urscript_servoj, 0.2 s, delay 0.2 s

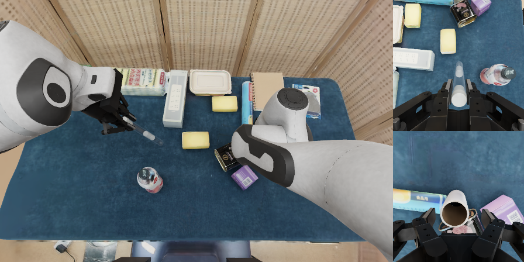R joints 13 9 -12 -140 2 150 43, 488 -245 109, 1 -2 -100, -100 -3 -1, 70. L joints 1 -11 -2 -132 -26 119 56, 480 166 303, 0 -38 -93, -100 -2 0, 20. Camera 222 -18 850, 39 -1 -92, 1 -100 2
servoj([0.2316, 0.1608, -0.2132, -2.4504, 0.0422, 2.6167, 0.7448]) # right
rq_move(45) # right
servoj([0.0112, -0.1848, -0.0284, -2.3073, -0.4520, 2.0846, 0.9812]) # left
rq_move(195) # left

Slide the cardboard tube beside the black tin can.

servoj([0.2040, 0.2584, -0.1796, -2.4255, 0.1111, 2.6785, 0.6998]) # right
rq_move(56) # right
rq_move(255) # left
